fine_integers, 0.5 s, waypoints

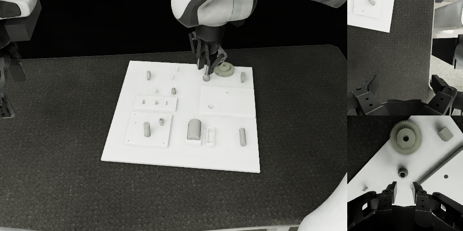R 638 -129 68, -1 5 -100, -82 -58 -2, 27. L 323 255 296, -4 -1 -100, -100 -1 4, 85. Camera -124 14 706, 67 -4 -74, -8 -100 -1
63791,-12885,6833,-27534,14286,576,2736,32256,25547,29559,22045,-21846,-276,8493

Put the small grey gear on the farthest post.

64890,-13682,5991,-27907,14409,123,2723,32256,25547,29561,22045,-21846,-275,8496
